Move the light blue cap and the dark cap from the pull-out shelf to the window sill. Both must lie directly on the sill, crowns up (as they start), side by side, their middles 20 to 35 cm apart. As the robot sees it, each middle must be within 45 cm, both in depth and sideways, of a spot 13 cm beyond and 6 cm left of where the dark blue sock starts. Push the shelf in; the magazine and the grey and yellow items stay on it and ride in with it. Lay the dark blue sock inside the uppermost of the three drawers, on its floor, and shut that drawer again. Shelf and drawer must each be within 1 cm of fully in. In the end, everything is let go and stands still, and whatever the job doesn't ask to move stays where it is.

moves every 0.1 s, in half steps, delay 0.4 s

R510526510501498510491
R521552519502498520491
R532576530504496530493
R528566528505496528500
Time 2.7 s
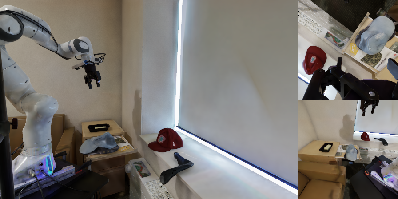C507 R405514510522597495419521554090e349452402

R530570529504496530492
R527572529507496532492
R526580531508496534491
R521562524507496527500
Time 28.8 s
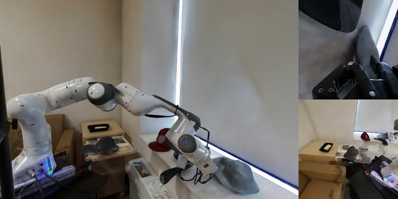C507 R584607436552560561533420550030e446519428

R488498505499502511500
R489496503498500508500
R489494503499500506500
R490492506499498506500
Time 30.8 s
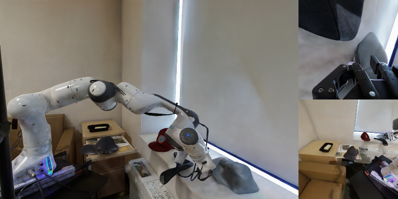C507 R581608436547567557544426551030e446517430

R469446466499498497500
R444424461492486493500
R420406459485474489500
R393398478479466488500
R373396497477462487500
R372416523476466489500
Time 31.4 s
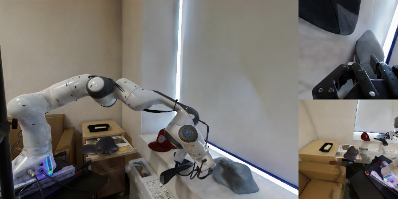C507 R578602431546567558542426552030e444509430

R378438541479470493500
R385454547480476495500
R415472532484484496500
R423478525482486495505
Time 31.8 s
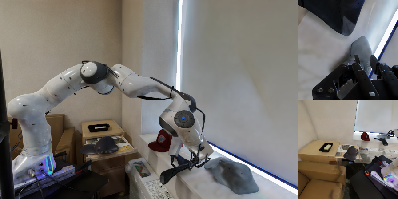C507 R564587428540570559526430566030e438493431

R428480521481486494505
R424478524477484492500
R443478518482490492500
R443476523482490492500
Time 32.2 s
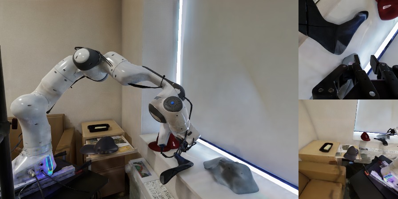C507 R548582437532574559516434574033e428478436

R439478525479488493500
R431478528477486492500
R449480521482490492500
R448480523482490492500
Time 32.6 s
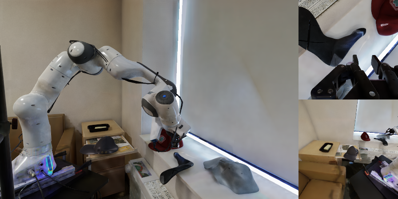C507 R539580442528577557509439578035e421471438

R445482524480488491500
R437484526477486492500
R454484520482490492500
R452482523482490492500
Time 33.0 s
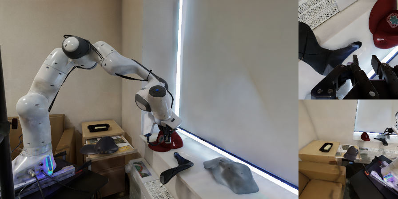C507 R528578449523581554502445583035e414465440

R449484524482490492500
R442486529479488493500
R458484522483494493500
R457484524483494493500
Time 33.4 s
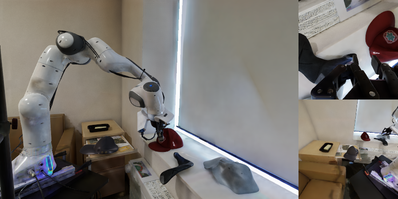C507 R518578456519585549493451587035e406460440

R454486524483494493500
R446488529481492494500
R462486522485496494500
R461486528484494491500
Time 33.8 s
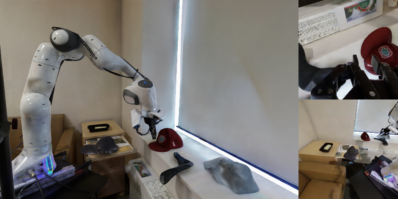C507 R507578462515589544484459590035e399456440

R458488529484492491500
R451490534482490492500
R465488529486494492500
R463488532487494490500
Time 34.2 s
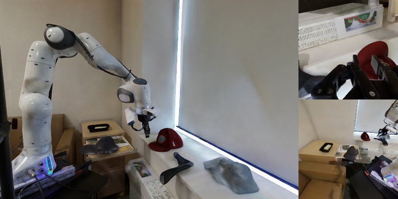C507 R497579468511592537476466591035e393453438

R461490533485492489500
R451494537483490490500
R468490532489494491500
R465492537490494490500
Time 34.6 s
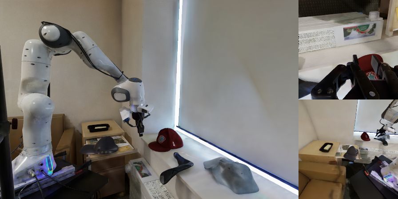C507 R487580473507595530468474591035e388451435

R463492536488492489500
R454496540485488489500
R468494537492494491500
R464494539492492491500
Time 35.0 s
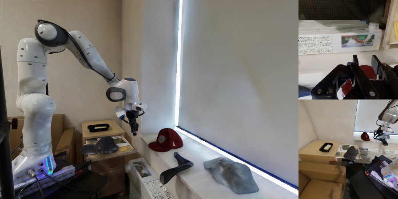C507 R476582479505597522459482590035e383449433

R462496538490490490500
R454498545488488489500
R467496541493492489500
R464496544493490489500
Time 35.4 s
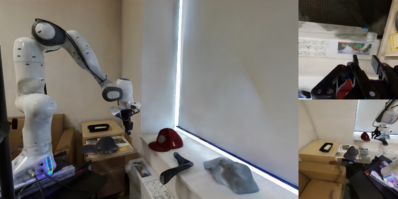C507 R466584484505599514451490586035e380448431

R459498543493488489500
R450500547491486488500
R462498543494492490500
R458500545494490490505
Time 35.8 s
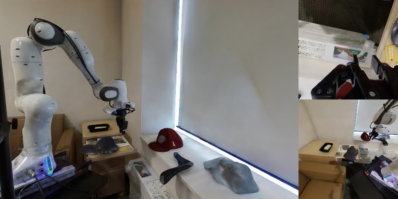C507 R456585488506600506442499581035e378448430

R455500546494488490505
R445502552493484489500
R458500545496490491500
R454500548495488488500
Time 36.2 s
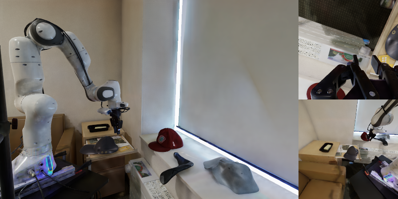C507 R446587493509600499434507575036e376448431

R453502547494488487500
R442504552492484486500
R455502546494490490500
R452504548495488488500
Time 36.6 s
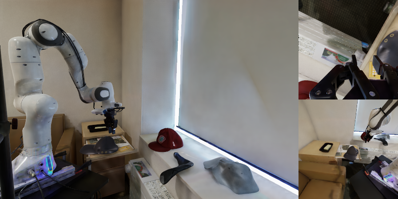C507 R435590498515599494426515565040e374448432

R451506550496486486500
R440512556493484484500
R453510549495490488500
R450514555495490488500
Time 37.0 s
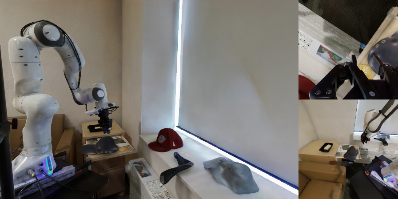C507 R427591503520598491421521557040e372448433

R448518558495488485500
R442522566494484483500
R454518561496488486500
R452520567497488485500
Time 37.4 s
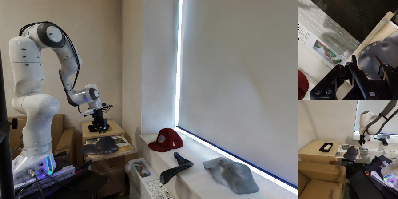C507 R416593507529595490417530546040e370448436

R452524572498488483500
R442528577498486480500
R451526569497490485500
R448532571497490485500
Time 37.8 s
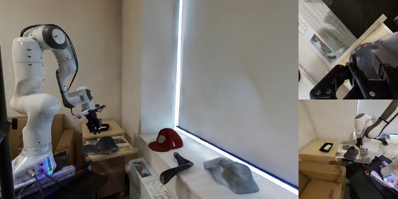C507 R407596511536593490415537537040e369449441

R446536575498488483500
R437540579498486480500
R447536569497490485500
R443542571497490485500
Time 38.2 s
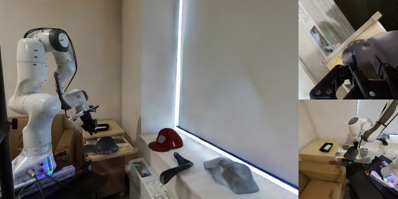C507 R398599516546589491415546527040e368450448

R442548573498490483500
R436554576498488480500
R443550567499492486500
R439556567499492486500
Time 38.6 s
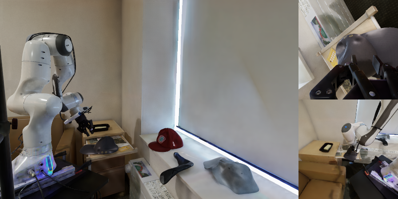C507 R390603522554584494418555517040e367453456

R439560567498492483500
R438564568498490480500
R444558562497494485500
R447560557499494486500
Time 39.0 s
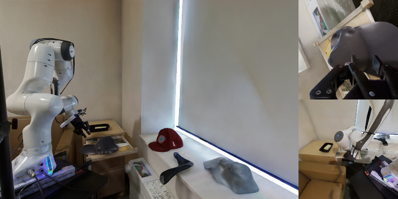C507 R382607528562578497422562509040e364459466

R457556551500496488500
R462550547501498489500
R466546543500500491500
R469542538501500494500
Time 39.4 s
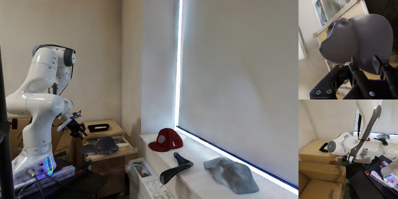C507 R374613534569572500428569501040e359465475

R473538535501500494500
R476534530
R479532529503502495500
R478530527
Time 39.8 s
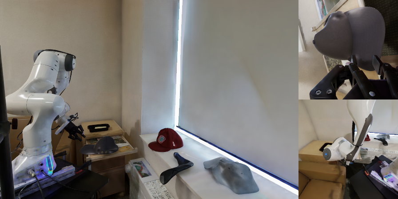C507 R370617537573569502431573498040e356470481

R478530527503502495500
R482528524
R485526522
R489524519
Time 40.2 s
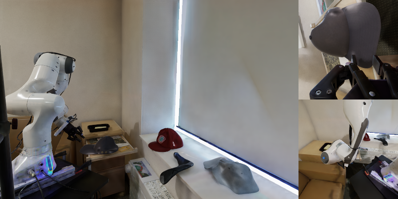C507 R368620539574567503433574496040e354474484

R492520518
R493518517
R495516513
R495514509
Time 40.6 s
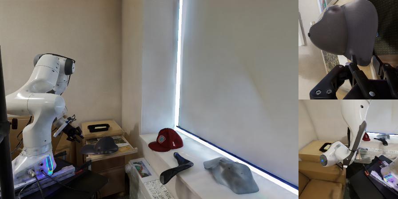C507 R366621540575566504435575495040e353476486

R498508503
hold
hold
R502496497
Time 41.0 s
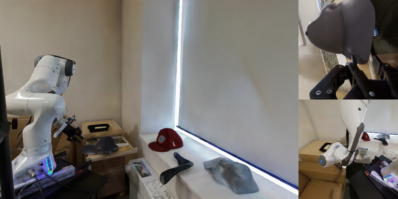C507 R365623542575565504435576497040e352477487

R500496496
R500496496
R499496495
R500496496
